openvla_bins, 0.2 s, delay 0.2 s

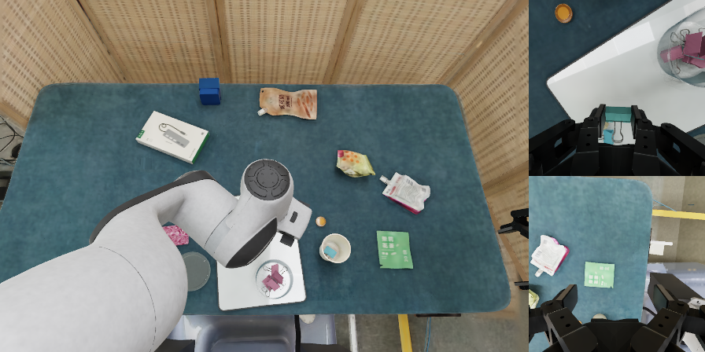R 449 146 563, -3 36 93, 5 93 -36, 85. L 1 118 770, -1 35 94, -43 84 -32, 29. Camera 869, 2 -36 -93

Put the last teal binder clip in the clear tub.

128 128 128 128 128 128 255 133 142 123 128 128 128 1
